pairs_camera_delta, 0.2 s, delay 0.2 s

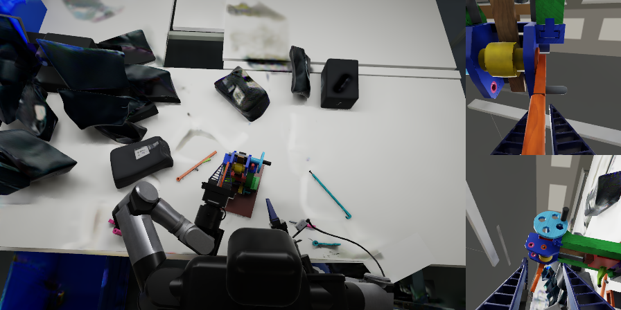R 133 172 1079, -26 -96 14, 5 13 99, 50. L -25 39 1043, 30 -92 24, -95 -29 11, 21. Camera 1298, 2 -38 -93

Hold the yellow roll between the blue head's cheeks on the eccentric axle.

R: position x=+0 y=+0 z=+0 grip=+1 | L: position x=-1 y=-2 z=-5 rotation rx=+1.9 ry=+2.0 rz=+6.1 grip=-1
